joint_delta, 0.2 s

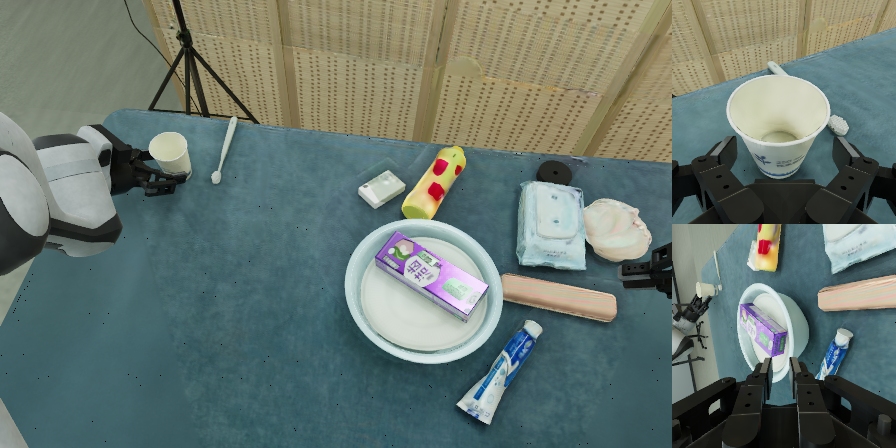R joints -63 0 33 -135 48 106 -91, 446 -318 238, 14 75 -65, -12 -63 -76, 17. L joints 33 45 -9 -101 -88 139 91, 687 452 47, 69 -45 -56, -54 -84 1, 84. Camera 90 34 847, 53 7 -84, 13 -99 0

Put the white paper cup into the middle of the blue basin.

R500500500500500500500501 L491520502524502515495479
